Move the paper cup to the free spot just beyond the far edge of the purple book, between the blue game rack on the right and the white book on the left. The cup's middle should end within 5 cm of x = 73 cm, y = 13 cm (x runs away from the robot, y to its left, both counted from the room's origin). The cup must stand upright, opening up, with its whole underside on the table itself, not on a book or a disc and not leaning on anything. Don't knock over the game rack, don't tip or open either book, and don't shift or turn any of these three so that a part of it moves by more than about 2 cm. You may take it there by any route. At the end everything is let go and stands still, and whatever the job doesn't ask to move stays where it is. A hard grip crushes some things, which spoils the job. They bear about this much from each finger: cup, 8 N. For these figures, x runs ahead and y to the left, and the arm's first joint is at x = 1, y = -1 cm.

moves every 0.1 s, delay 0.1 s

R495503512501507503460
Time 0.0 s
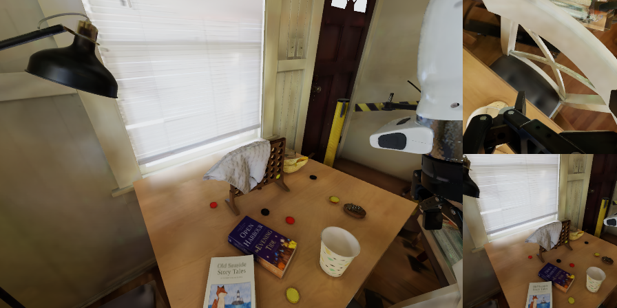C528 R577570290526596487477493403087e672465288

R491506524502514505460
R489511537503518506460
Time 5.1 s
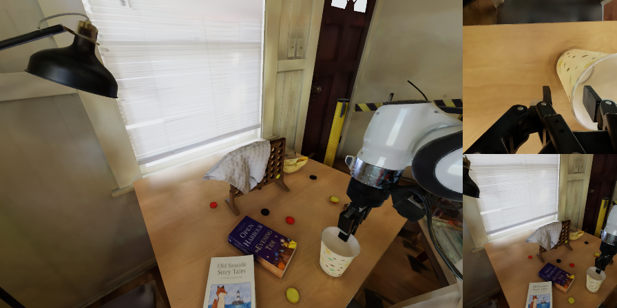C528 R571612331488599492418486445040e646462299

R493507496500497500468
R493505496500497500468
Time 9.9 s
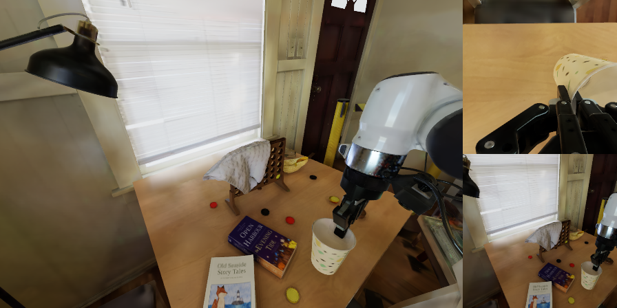C528 R559598322485598490419482444007e654462293

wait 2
R488499506500503499500
R477497512500506499500
R464496518500508499500
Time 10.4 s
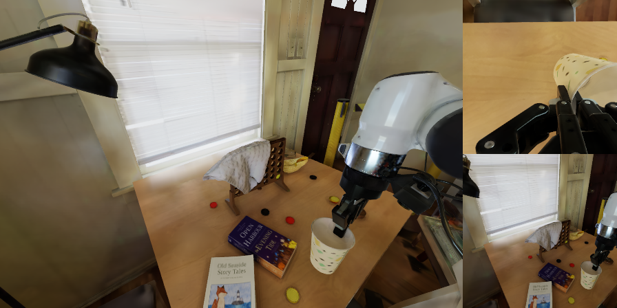C528 R557597323484598491419482445007e653462293

R457498521499509498500
R455501520499508498500
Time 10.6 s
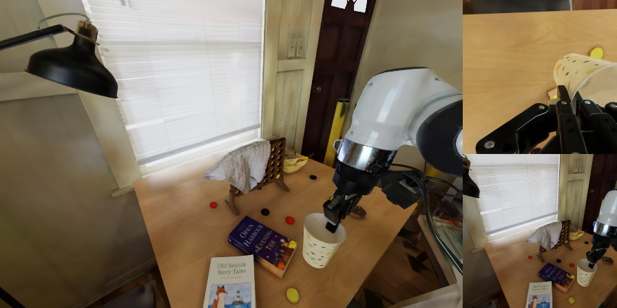C528 R551595326483598492417481448007e650462295

R453503519499508497500
R452504518498508497500
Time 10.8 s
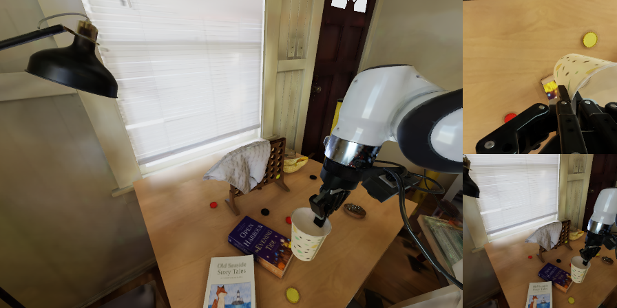C528 R545595329483598493415481451007e645462297

R453504517498508497500
R452505516498508496500
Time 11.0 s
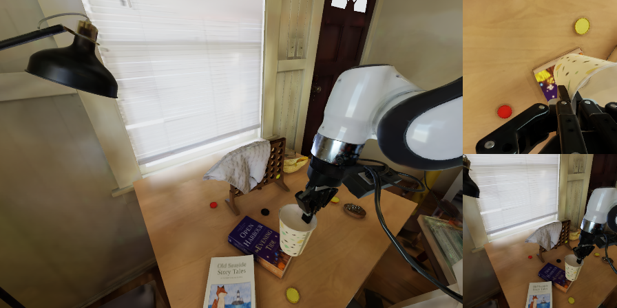C528 R540594331482598494413481454007e641463299

R452505515498508496500
R453505514498508496500
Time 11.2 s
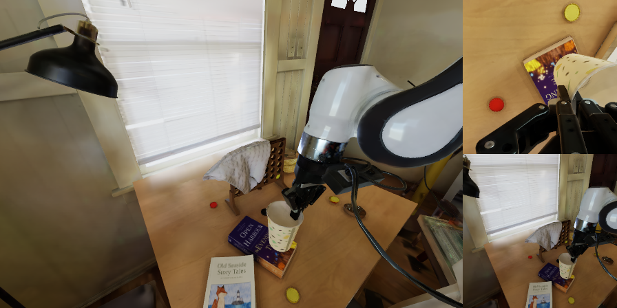C528 R531594334482598495411482458007e634464303

R453505513498508496500
R452505512498508496500
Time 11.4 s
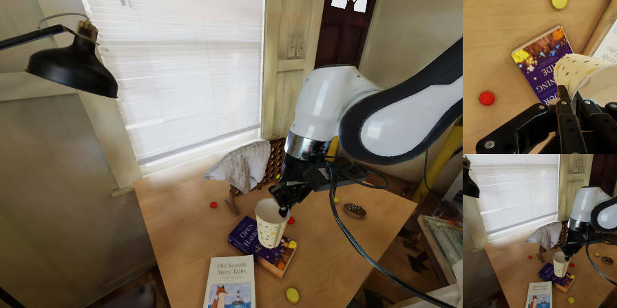C528 R525593336482598495410482461007e629466305

R453506511497508496500
R452507510497508497500
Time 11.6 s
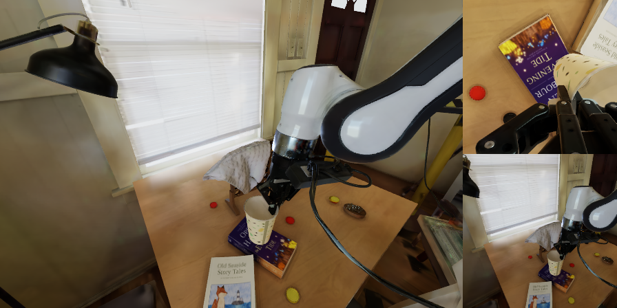C528 R520593338482598496409482464007e626467307

R451507509498508497500
R452508507498508496500
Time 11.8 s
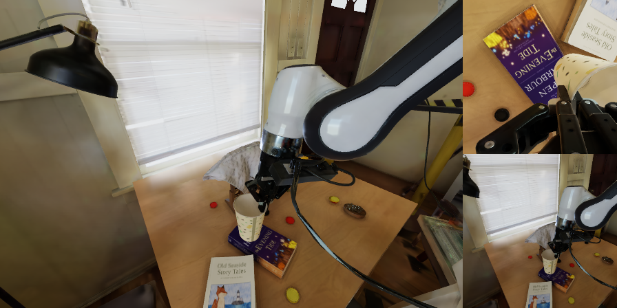C528 R511593341482598496407482468007e620470310

R450509506498508496500
R449509506498508496500
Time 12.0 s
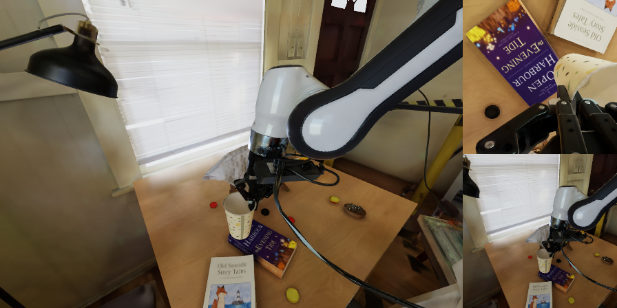C528 R504593341482598496406482472007e615472311

R451510508499508496500
R451515508499508496500
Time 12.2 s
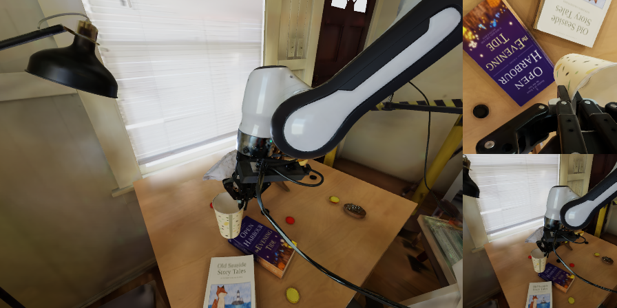C528 R497593342482598497405482476007e611475313

R452520508499508496500
R454523507499508496500
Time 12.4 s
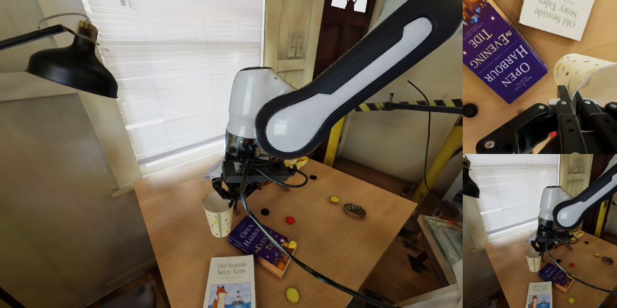C528 R490593343482598497404482479007e606479314

R465533505500506496500
R475539504500503496500
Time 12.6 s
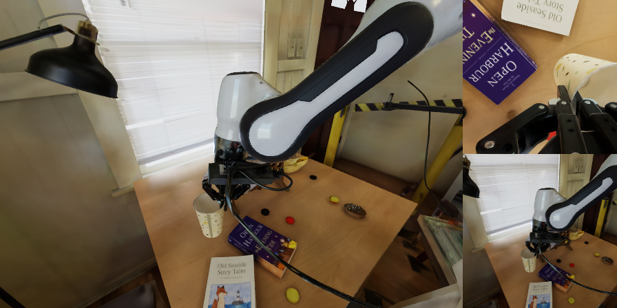C528 R484596344482598497403482483007e601483315

R486535502500502496500
R492533502500501497500
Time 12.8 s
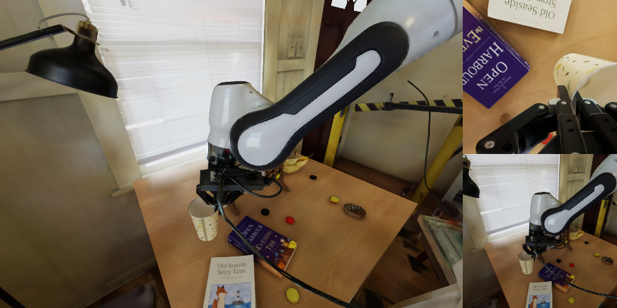C528 R482601344483599497403483483007e597486316

R495529502
R496527501
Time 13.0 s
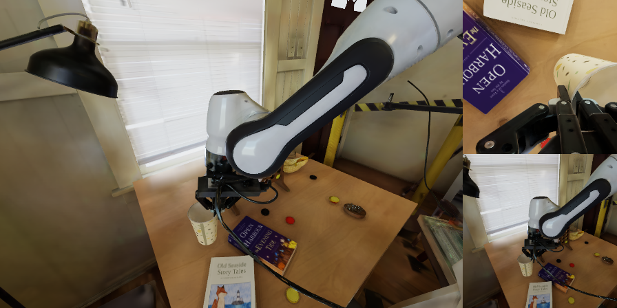C528 R482605344484599497403484483007e595488317

R497522501
R498520501
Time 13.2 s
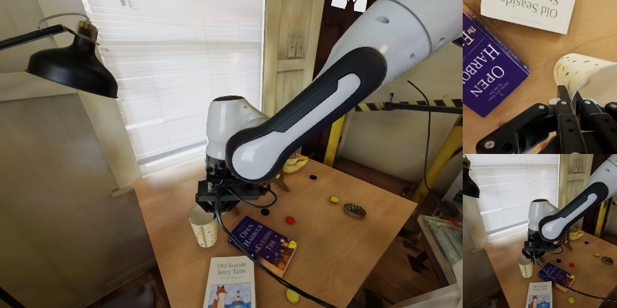C528 R481607344484599497403484484007e594490317

R498519501
R498518501
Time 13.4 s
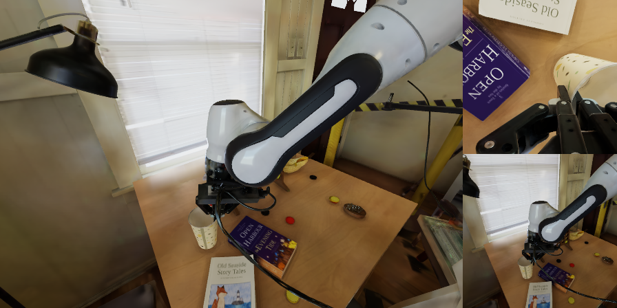C528 R481609344484599496403484484007e594490318

R498518500
R499516500
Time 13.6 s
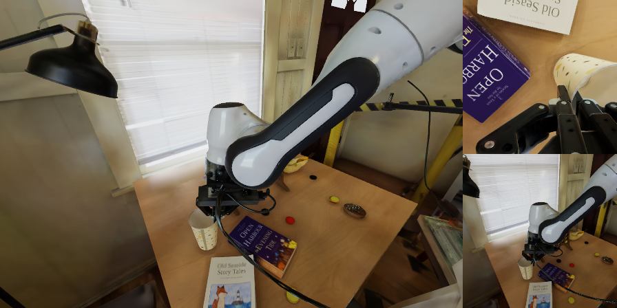C528 R481610344484599496403484484007e593491318

R499516500
R499517501
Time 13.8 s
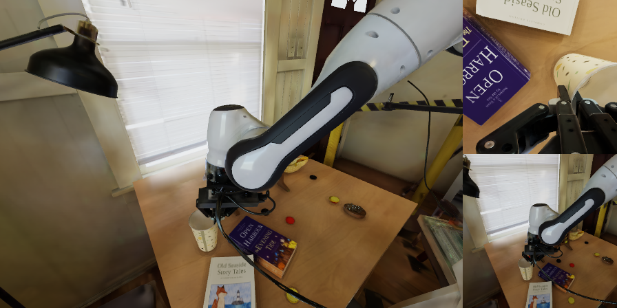C528 R481611344484599496403484484007e593492318

R499515501
R499513501
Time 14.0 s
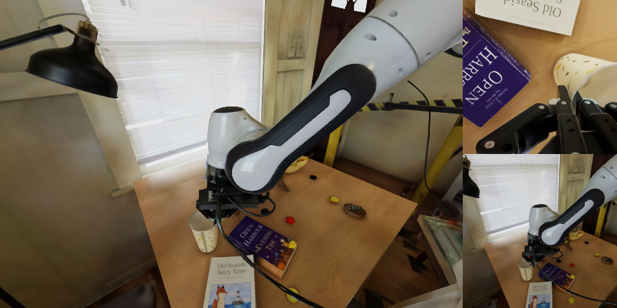C528 R481612344484599496403484484007e593492318

R499510501
R499509501
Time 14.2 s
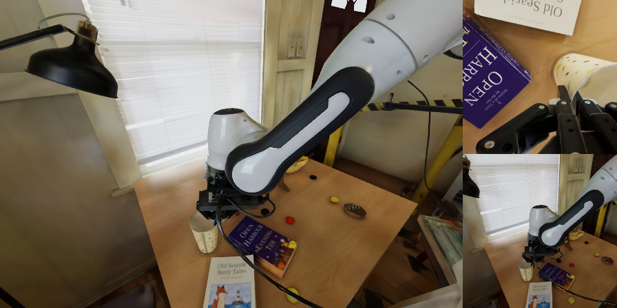C528 R481613344484599497403484484007e592493318

R499507500
R499505500
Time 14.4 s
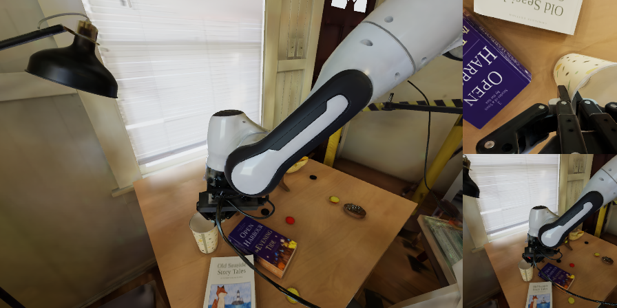C528 R481614345485599497403484483007e591493318

R500503500
R501503500
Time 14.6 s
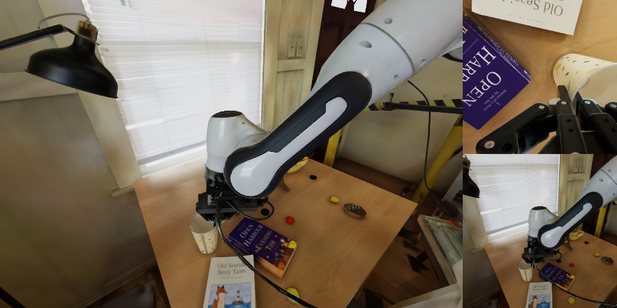C528 R481614344485599497403484483007e591493318

R501503500
R501503500
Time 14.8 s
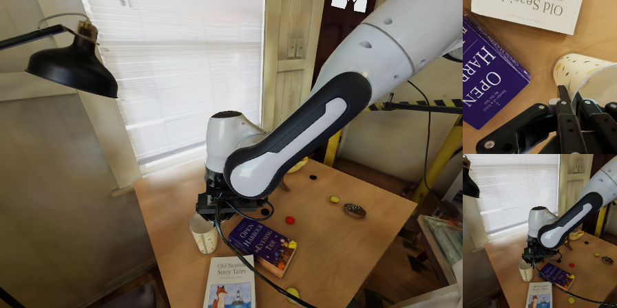C528 R481615344485599498403484484007e591493317

R501502500
R501502500
hold
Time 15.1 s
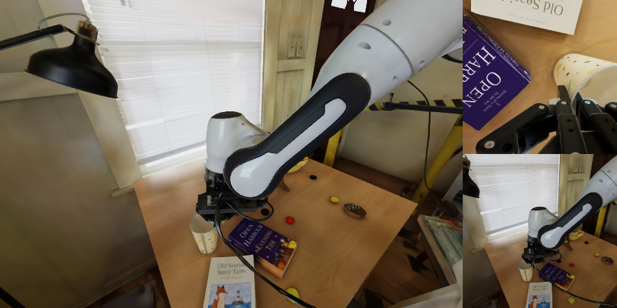C528 R481615345485599498403485484007e591494318

hold
hold
R501500500500500499532
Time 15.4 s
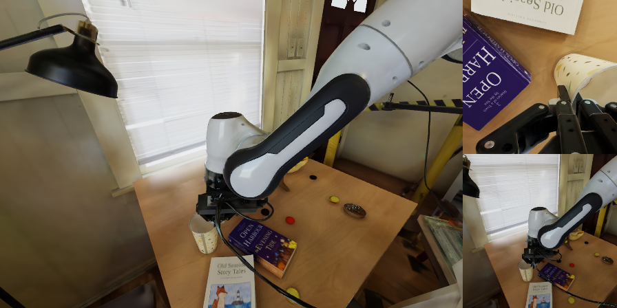C528 R481615345485599498403485484007e591494318

R501500500500500499532
R500499500500500500530
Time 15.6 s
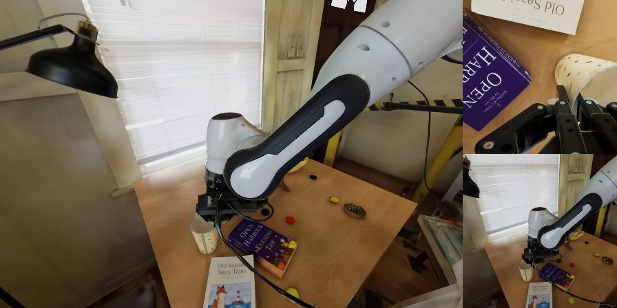C528 R481616345485599498402485484020e591494318

R500496500500500500520
R499494500500500500511
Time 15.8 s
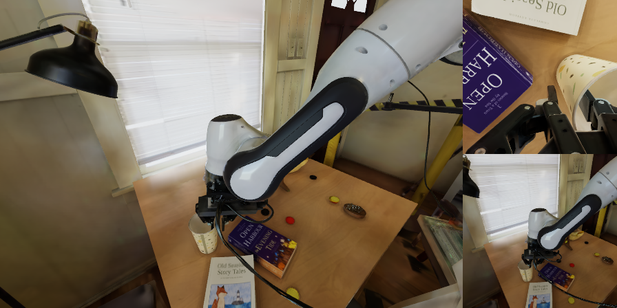C528 R481617345486599498402485484039e590494318

R500495500
R501496499
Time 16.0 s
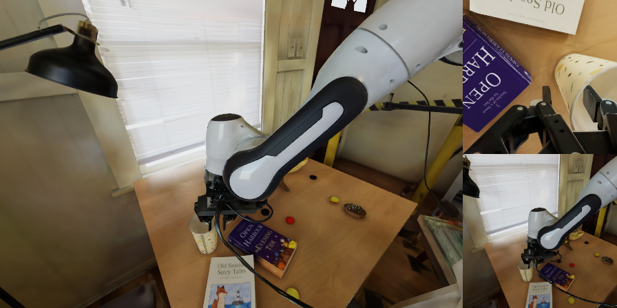C528 R480616345485599498402485484040e590494318

R503497499
R503498499
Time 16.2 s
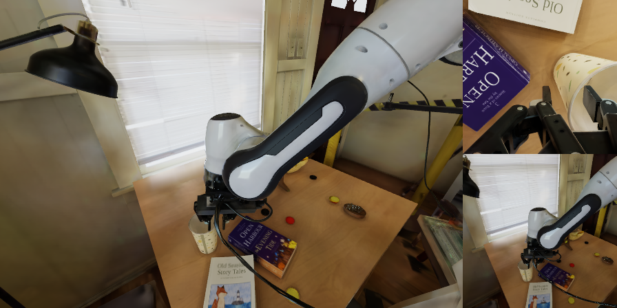C528 R480616345485599498402485484040e590494318

R503498499
R502498499
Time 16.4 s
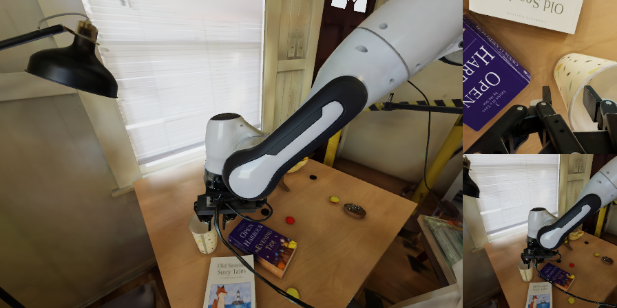C528 R480616345485599498402485484040e590494318

R502497499
R502498499
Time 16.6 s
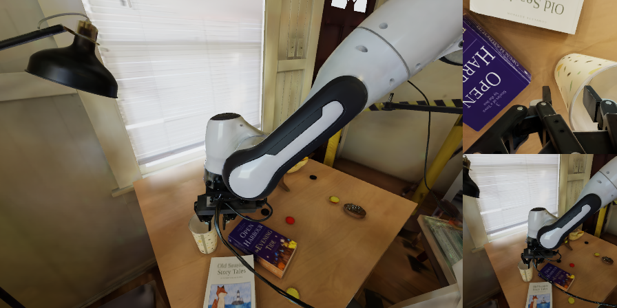C528 R481616345486599497402485484040e590494318

R503488499
R504480499
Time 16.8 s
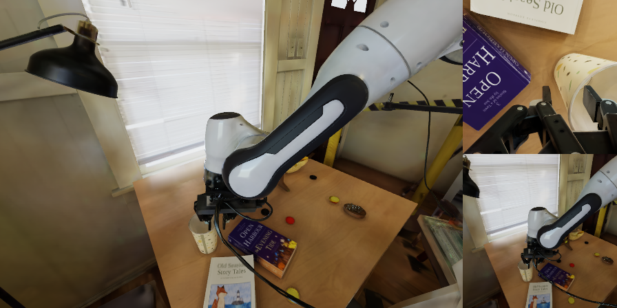C528 R481615345486599497402485484040e591494318

R505466500500500500521
R506455500500500500521
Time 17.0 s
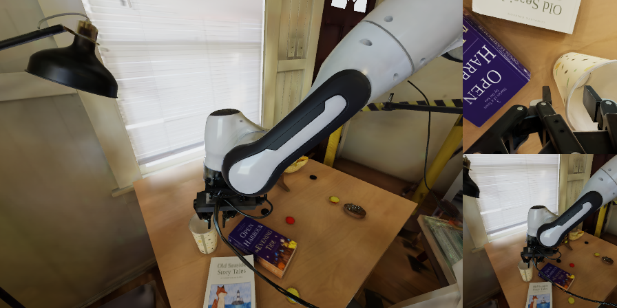C528 R480611345486599498402485484042e592492317

R506453500500500500540
R506455499500500500535
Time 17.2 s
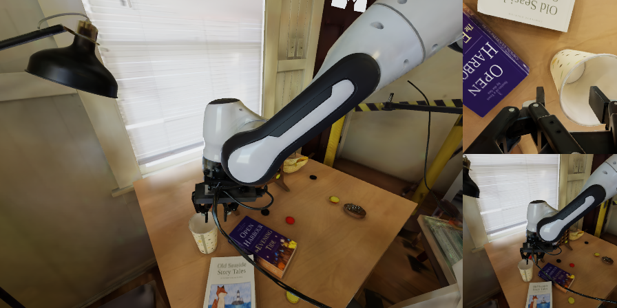C528 R481606345486599498402486484057e594490316

R506466498499500500526
R505476498499500500516
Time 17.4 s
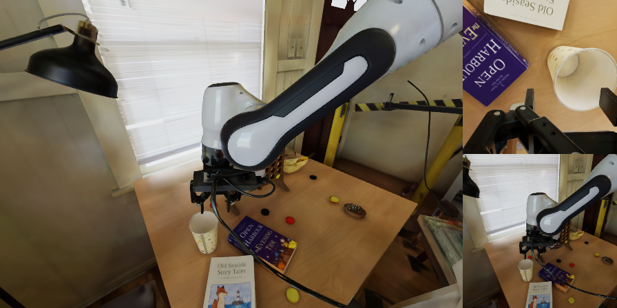C528 R481596345486599498402486483081e597486315

R503487498499500500506
R502495499
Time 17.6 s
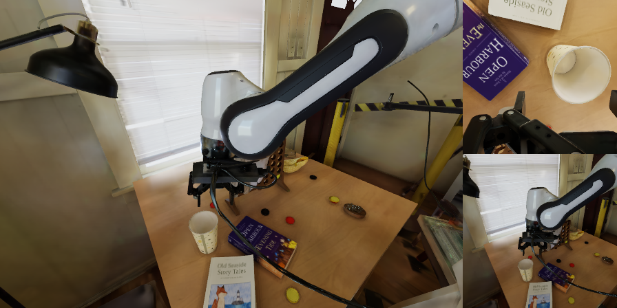C528 R482593345486599498402486483088e598485315

hold
R501502499
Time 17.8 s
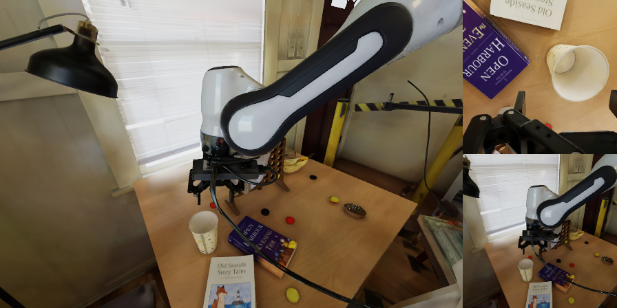C528 R482592345486599498402486483088e599484315

R500502499
R500502498
R500502498
R500502498
R500502499
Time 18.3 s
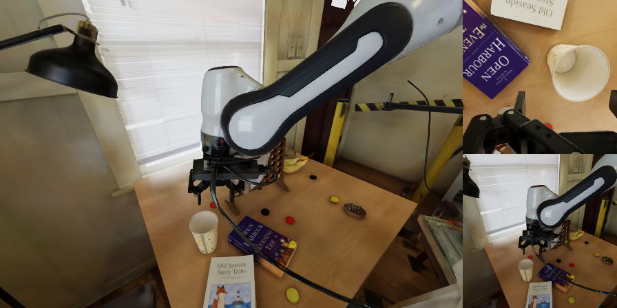C528 R482592345486599498402486483088e599484315

hold
hold
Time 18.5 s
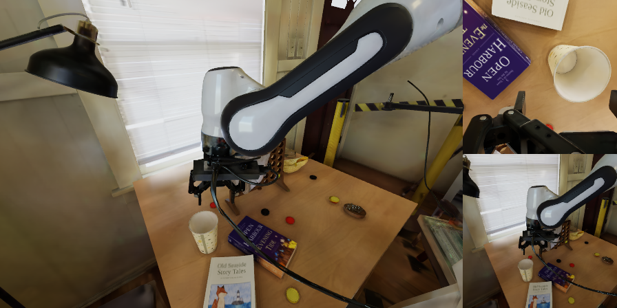C528 R482593345487599498402486484088e599484315

hold
hold
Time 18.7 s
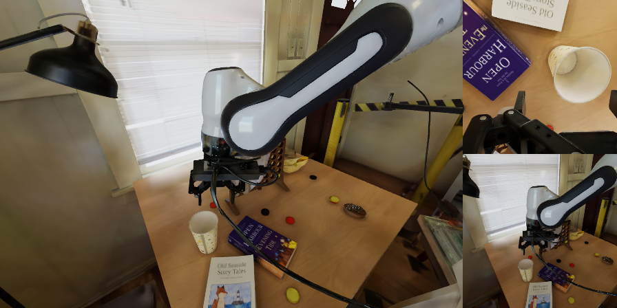C528 R482593345486599497402486484088e599484315

hold
hold
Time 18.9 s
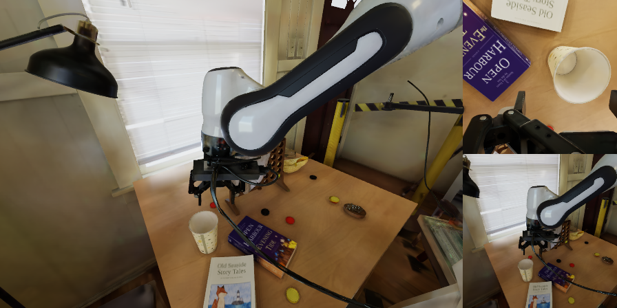C528 R482593345486599497402486484088e599484315

hold
hold
hold
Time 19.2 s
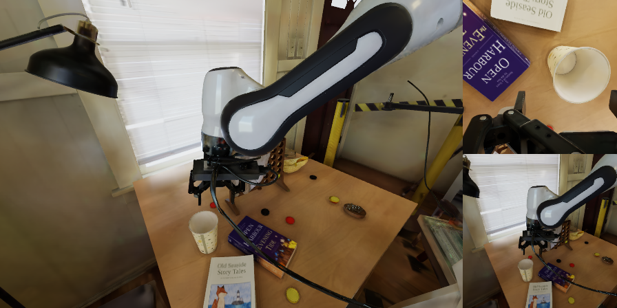C528 R482593345486599497402486484088e599484315

hold
hold
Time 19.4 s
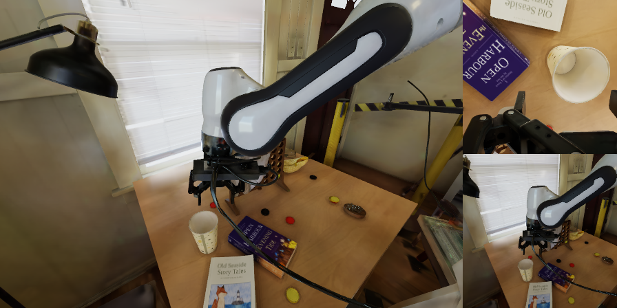C528 R482593345486599497402486484088e599484315

hold
hold
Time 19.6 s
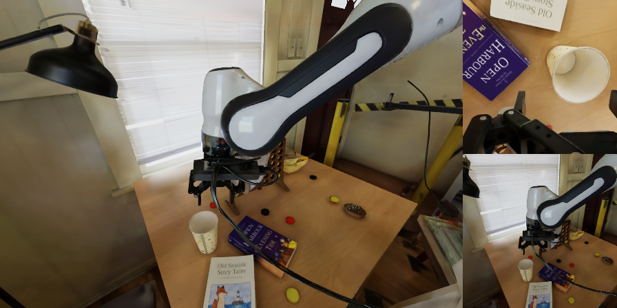C528 R482593345486599497402486484088e599484315

hold
hold
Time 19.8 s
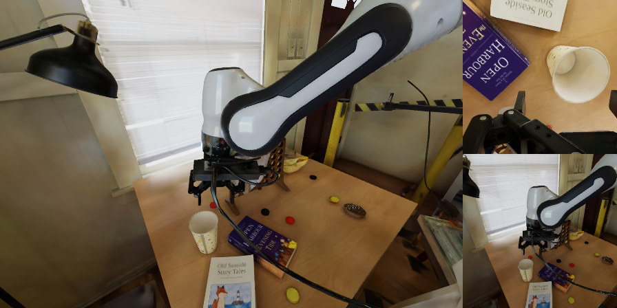C528 R482593345486599497402485484088e599484315

hold
